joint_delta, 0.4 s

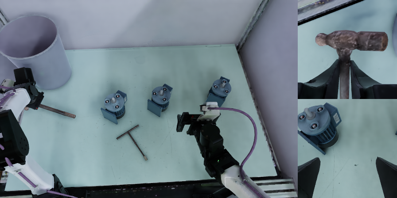R joints 27 57 22 17 15 16, 310 -186 147, 94 18 -29, 14 -98 -17, 90. L joints 20 107 71 -27 -24 -51, 378 491 52, 25 51 -82, 96 -26 13, 16. Camera -41 -21 926, 47 0 -88, 4 -100 2

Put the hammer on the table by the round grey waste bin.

L500508477530502502484
